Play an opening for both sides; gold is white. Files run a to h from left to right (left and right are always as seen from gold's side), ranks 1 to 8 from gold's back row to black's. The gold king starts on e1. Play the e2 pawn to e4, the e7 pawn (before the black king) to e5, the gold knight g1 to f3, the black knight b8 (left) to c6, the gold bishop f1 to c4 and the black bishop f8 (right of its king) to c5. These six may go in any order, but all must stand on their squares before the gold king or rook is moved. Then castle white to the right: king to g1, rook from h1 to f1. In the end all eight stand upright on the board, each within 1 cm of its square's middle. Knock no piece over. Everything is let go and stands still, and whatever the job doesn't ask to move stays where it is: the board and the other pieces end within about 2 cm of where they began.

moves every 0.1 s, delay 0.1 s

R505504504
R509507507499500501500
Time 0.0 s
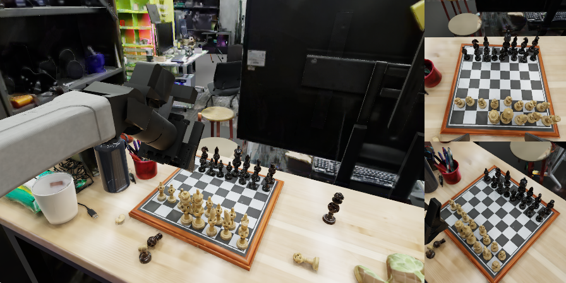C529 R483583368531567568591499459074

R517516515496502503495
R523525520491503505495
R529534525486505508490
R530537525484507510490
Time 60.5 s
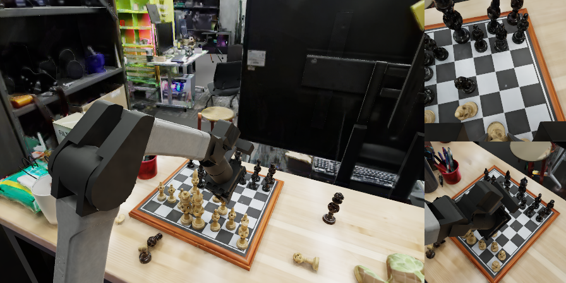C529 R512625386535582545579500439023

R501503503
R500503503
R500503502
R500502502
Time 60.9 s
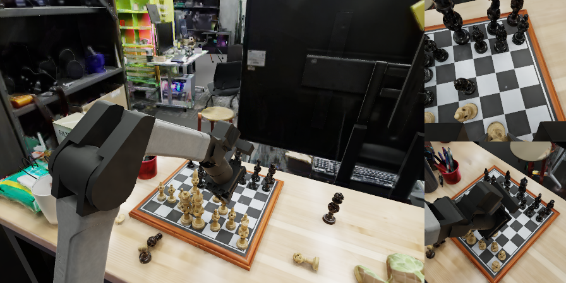C529 R513625387535581546579501439023

R500501502
hold
hold
hold
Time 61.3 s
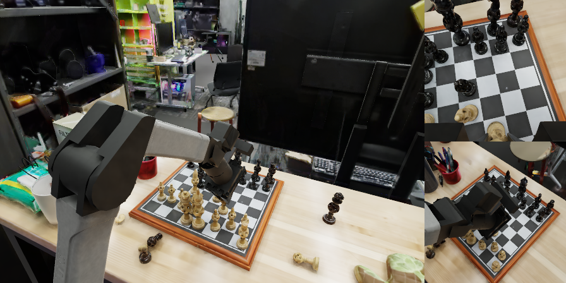C529 R513625387536581547579501438023

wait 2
R499501499
R499502499
R500502499499500500518
R500501500499500500518
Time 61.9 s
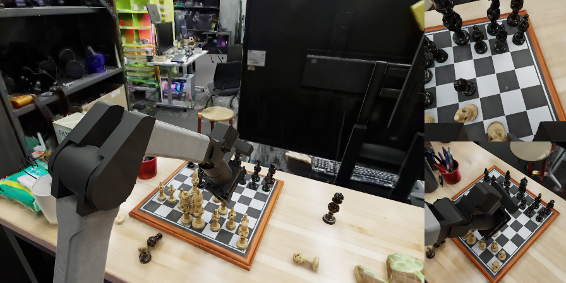C529 R513626387536581547579501438023

R500501500500500500513
hold
hold
hold
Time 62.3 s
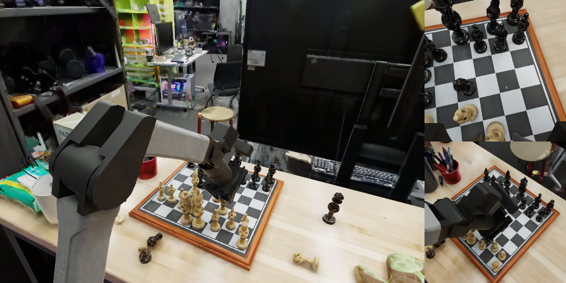C529 R513626387536581546578500438041

hold
R498487499502500499500
R496475497503500498500
R494470495503502499500
R492466492502504500500
R491466490500508502500
R491467490498511504500
R491469491497515506500
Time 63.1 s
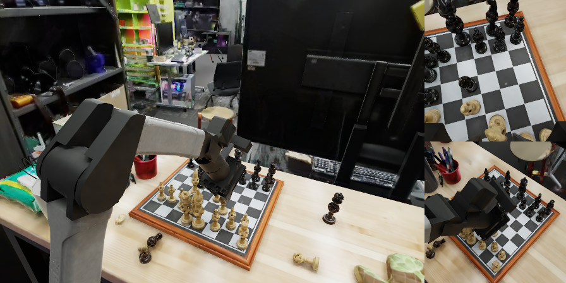C529 R510621385537582545576501435041

R491469492496517507500
R490473490494520509500
R488479487491522511500
R485484482489523513500
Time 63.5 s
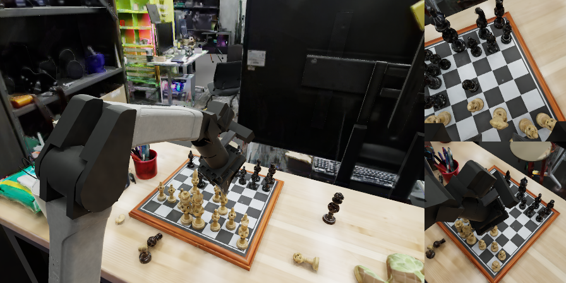C529 R509612386539584537565504424041

R482487476488524514500
R478486471488524513500
R477482470489524512500
R476483472490522511495
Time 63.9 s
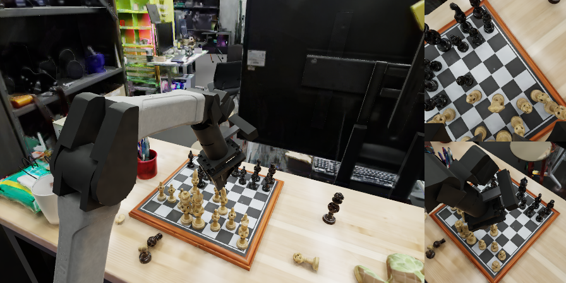C529 R505607382535591522546504411041

R476485474491520510495
R478490477492517508500
R479492480493514507500
R485495485495510505500
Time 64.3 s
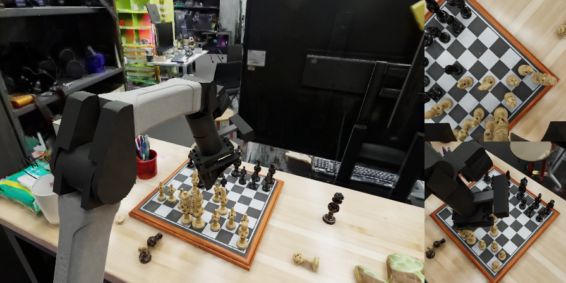C529 R498603377530595510529501404036

R490496490497507503500
R495496494499504501500
R497495496
R498495497
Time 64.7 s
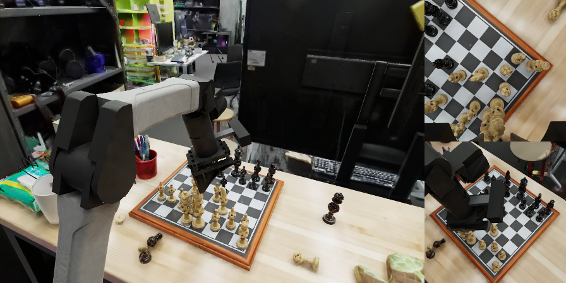C529 R495604375528596505523499403036

R498495496
R498495496
R498495496
R498495497
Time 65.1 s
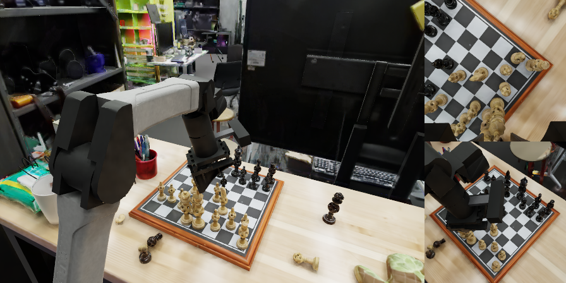C529 R495604374528596505522499402036

R499495498
R500495499
R500495500
R501495501
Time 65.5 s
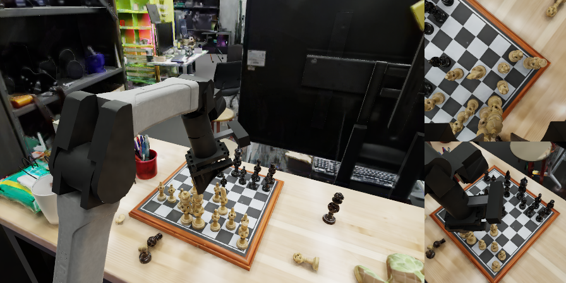C529 R495604373527596503522497402036

R501495501
R501495501
R501496501
R501496502
R501498502
hold
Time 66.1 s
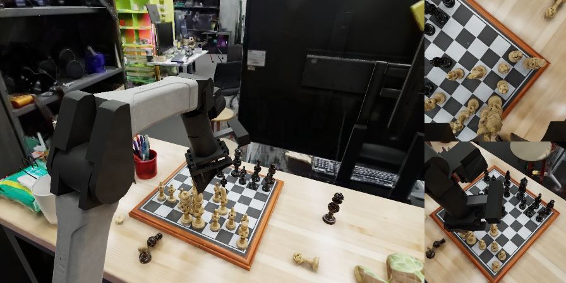C529 R495603374527596504522498402036

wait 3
R504500500
R508499500
R514498499
R518499499
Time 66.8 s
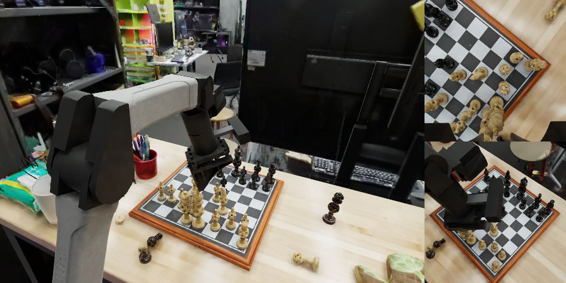C529 R495602374528596505522499402036

R523497494504496500500
R524496491508492500500
R521502490514485499500
R518503492520479497500
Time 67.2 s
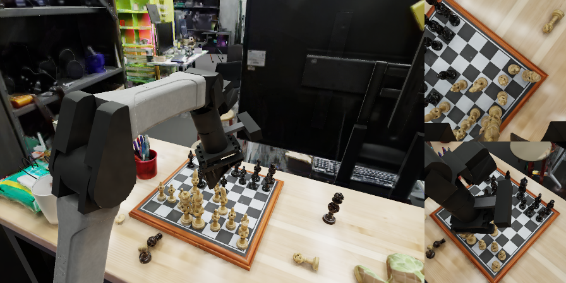C529 R501599373530595510522503402036

R516506497526472492500
R516509503530467487500
R514513507532463479500
R513513510533461473500
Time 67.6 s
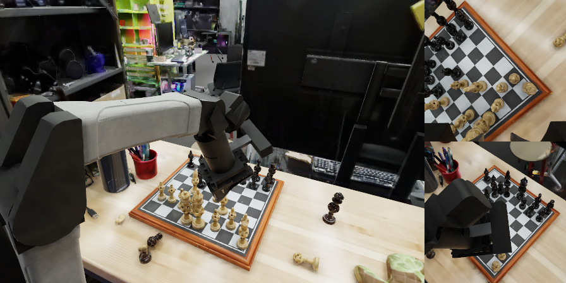C529 R505602365531588537542522412036

R510511513533461465500
R509508514533462460500
R506507515530466457495
R505505516527469456495
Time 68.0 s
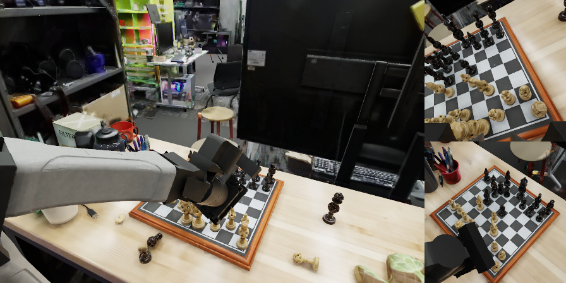C529 R505612362534565568573528438034

R502507517522475461500
R500509517518480465500
R501509516513486475500
R500513513508491483500
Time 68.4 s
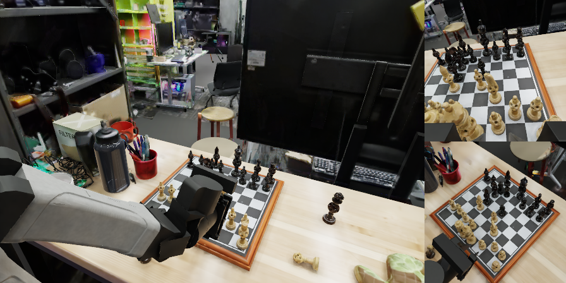C529 R504618363533543584590513458031

R500510512505494489500
R498508511503495493500
R498507507502496496500
R497508503500497498500
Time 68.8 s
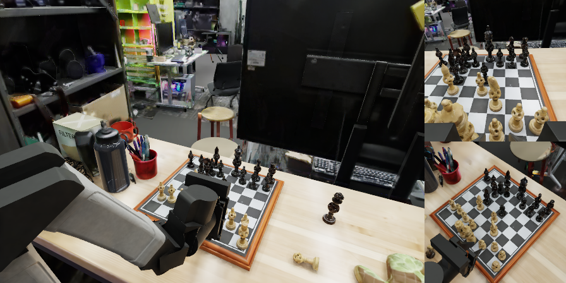C529 R505621367533533588593504463031

R496509500
R496510499
R495511499
R495512499
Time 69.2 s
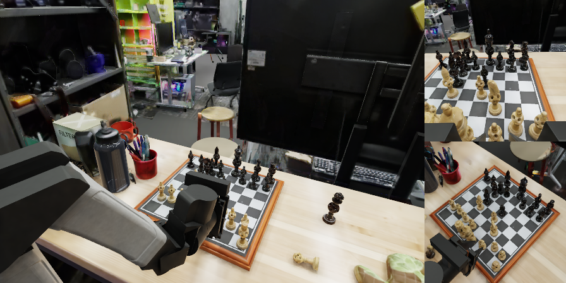C529 R506621368534531589593503464031

R495511498
R495509498
R496505499
R498501500
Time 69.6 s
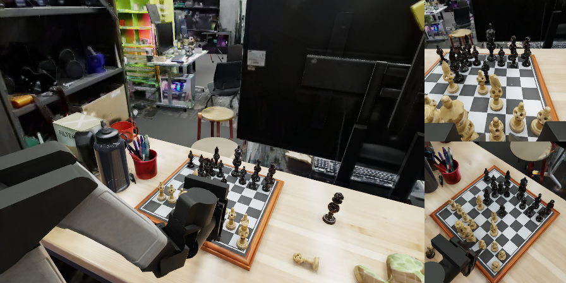C529 R505623367532533589594502465031

hold
hold
R502502505
R504505509
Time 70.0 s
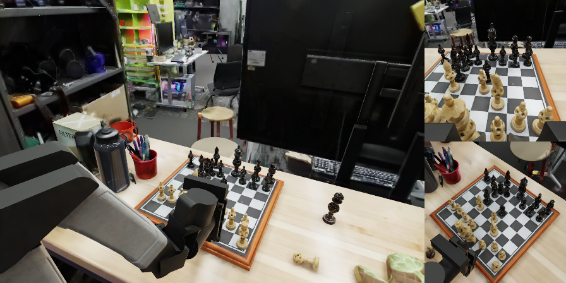C529 R504624368532533589594502466031

R506507513
R509504515
R512496515503502497500
R513490513504503496500
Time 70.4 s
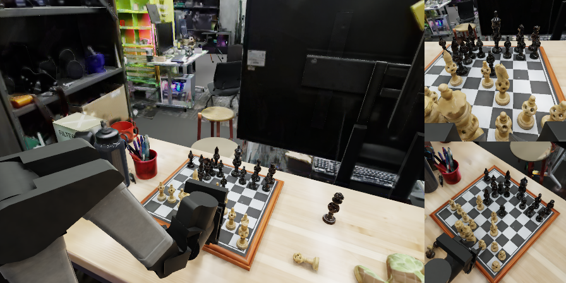C529 R503629369528536589595504468031

R512488509504504497500
R511489507503504498500
R511490506502504498500
R510491505502503499500
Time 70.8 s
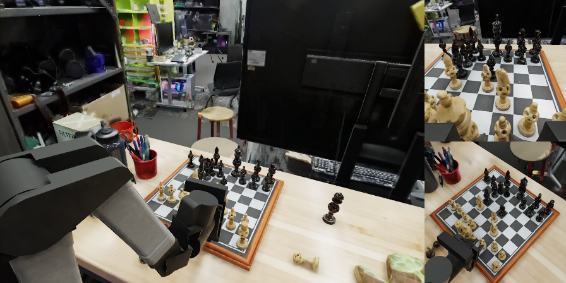C529 R504629371529534590595503469031

R509492504502503499500
R508494503501503500500
R505498501
R503500500
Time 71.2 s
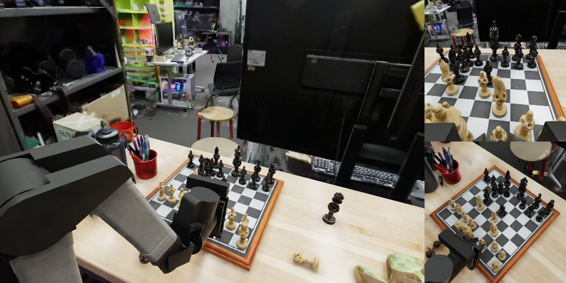C529 R506626373531532590594501467031

R500502499
R499503499
R499503499
R499503499
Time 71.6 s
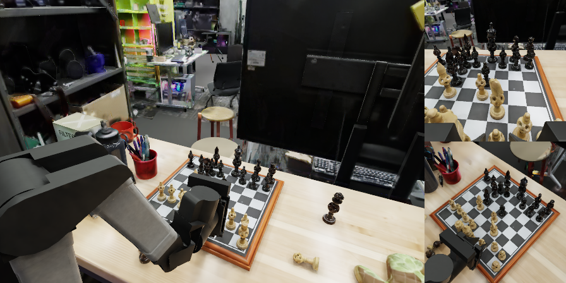C529 R507626373532532589594502466031

R499502499
R499502499
hold
hold
hold
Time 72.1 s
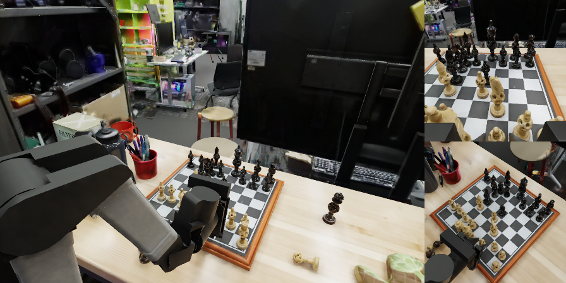C529 R506627373532533589594502466031

hold
R500499500500500499495
R500499500500500499495
R500499500500500499490
R500499500501500499490
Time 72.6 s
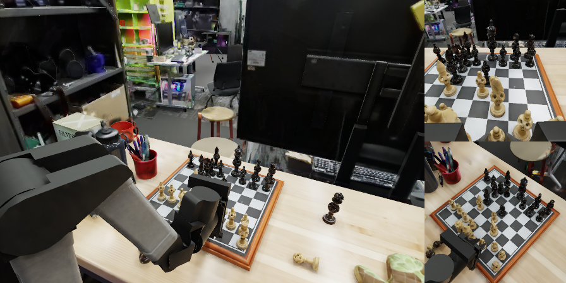C529 R506627373532533589594502466022

R500499500501500499490
R500499500501500499491
R500499500500500499495
R500499500501500499495
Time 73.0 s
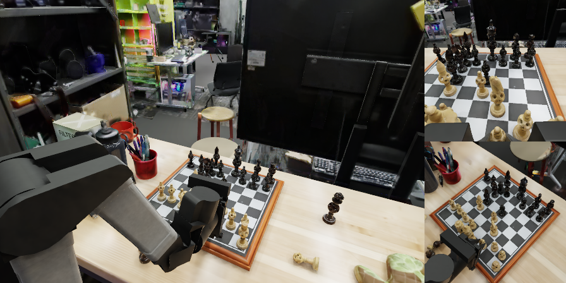C529 R506627373532533589594502465018

R500499500501500500495
R500499500501500500505
hold
hold
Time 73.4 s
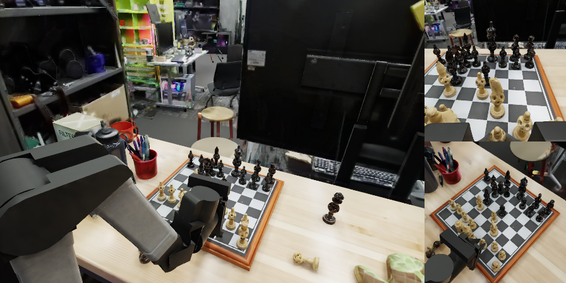C529 R507626373532532589594502465018

R501488499501499499500
R504476498502499497500
R504469500502497498500
R504464504502494498500
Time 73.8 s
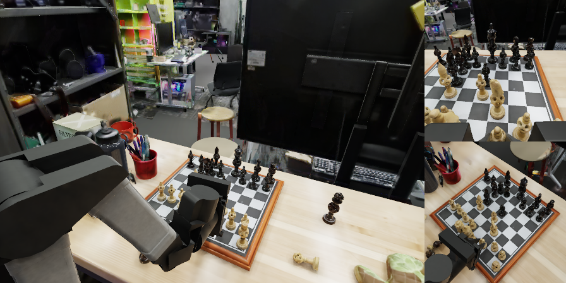C529 R506624373532531589594502466018

R505476508500491499500
R502491509497489501500
R498511509495489503500
R496524510495489504500
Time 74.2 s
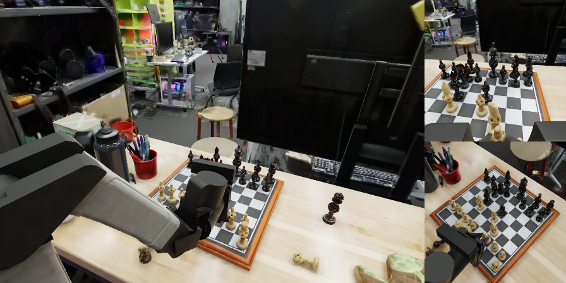C529 R509615376528527592596499471018

R495529508495490504500
R495524507498492502500
R498508507501494499500
R501499507503496497500
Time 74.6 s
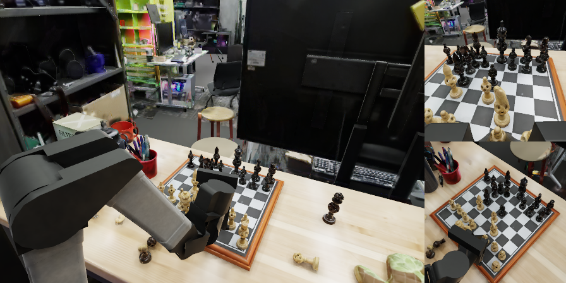C529 R507626377520535592597504477018

R501496505503497497500
R501498504502497498500
R500500503501497498500
R499501502
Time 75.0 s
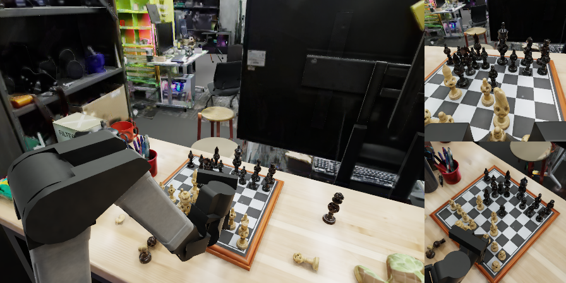C529 R508626378519533592598503478018

R499500502
R499499502
R499499502
hold
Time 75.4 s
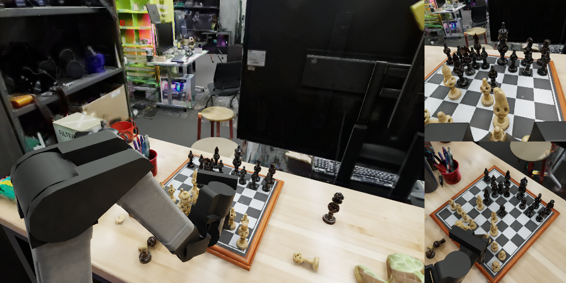C529 R508626378519533592598503479018

hold
hold
hold
hold
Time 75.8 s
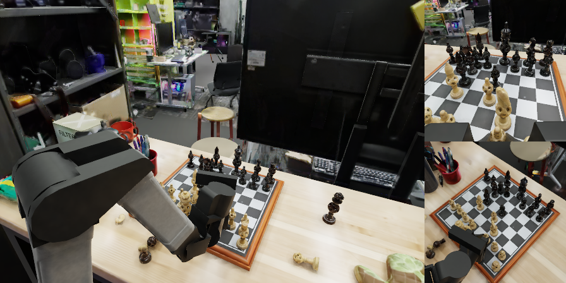C529 R508627378517533593598502481018

hold
R502499500
R501499500500501500514
R501500500500501500511
R501500500500501500507
